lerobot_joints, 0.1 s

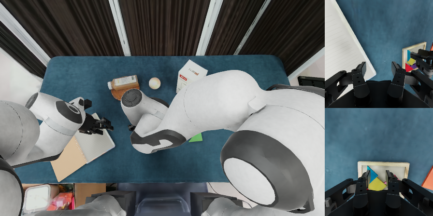R joints 11 26 30 -132 -30 150 -3, 370 100 34, 0 -4 -100, 39 -92 3, 33. L joints 3 -1 11 -159 -43 142 -5, 342 276 75, -1 -44 -90, 21 -88 43, 54. Camera 123 11 856, 40 0 -92, 2 -100 0
{"right_j1.pos": 10.9, "right_j2.pos": 25.7, "right_j3.pos": 30.3, "right_j4.pos": -132.3, "right_j5.pos": -29.5, "right_j6.pos": 150.1, "right_j7.pos": -2.7, "right_grip.pos": 39, "left_j1.pos": 3.1, "left_j2.pos": -0.7, "left_j3.pos": 10.9, "left_j4.pos": -158.6, "left_j5.pos": -43.0, "left_j6.pos": 142.2, "left_j7.pos": -4.8, "left_grip.pos": 63}

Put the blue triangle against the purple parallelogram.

{"right_j1.pos": 10.7, "right_j2.pos": 25.7, "right_j3.pos": 30.7, "right_j4.pos": -133.1, "right_j5.pos": -28.9, "right_j6.pos": 152.6, "right_j7.pos": -1.2, "right_grip.pos": 38, "left_j1.pos": 3.1, "left_j2.pos": -0.7, "left_j3.pos": 10.9, "left_j4.pos": -158.6, "left_j5.pos": -43.0, "left_j6.pos": 142.2, "left_j7.pos": -4.8, "left_grip.pos": 64}
